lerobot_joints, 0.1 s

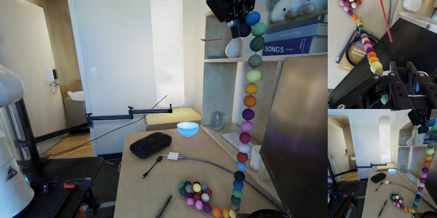R joints -19 3 21 -95 -2 115 69, 656 8 522, 30 0 -95, 88 38 28, 20. Camera 452 -386 456, 5 96 -28, 100 -6 -3
{"j1.pos": -19.2, "j2.pos": 2.5, "j3.pos": 20.8, "j4.pos": -94.6, "j5.pos": -2.3, "j6.pos": 115.5, "j7.pos": 68.8, "grip.pos": 23}

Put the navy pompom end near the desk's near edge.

{"j1.pos": -20.2, "j2.pos": -2.8, "j3.pos": 19.6, "j4.pos": -99.5, "j5.pos": 0.0, "j6.pos": 115.4, "j7.pos": 66.1, "grip.pos": 0}
